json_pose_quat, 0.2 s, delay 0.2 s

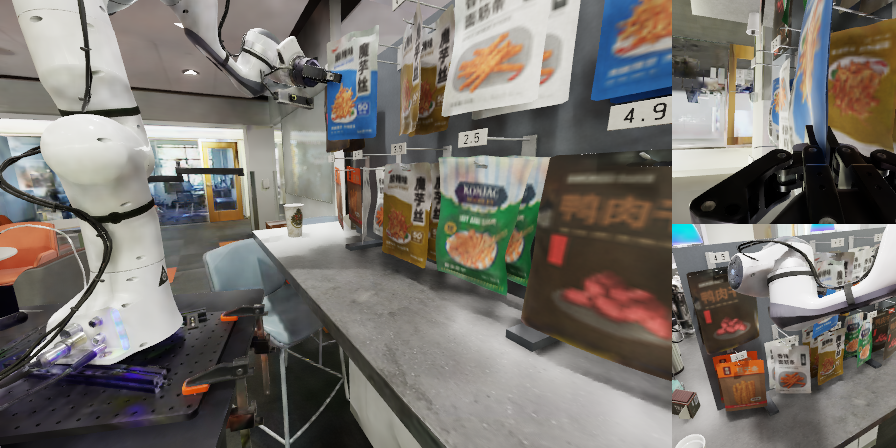R 440 242 534, 57 -75 -34, 79 61 -2, 8. Camera 316 -531 291, 13 97 -19, 99 -14 -3
{"arm": {"position": [0.440, 0.242, 0.534], "rotation": [0.510, 0.358, 0.738, -0.260], "gripper": 0.008}}

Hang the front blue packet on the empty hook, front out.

{"arm": {"position": [0.434, 0.302, 0.544], "rotation": [0.541, 0.309, 0.746, -0.237]}}
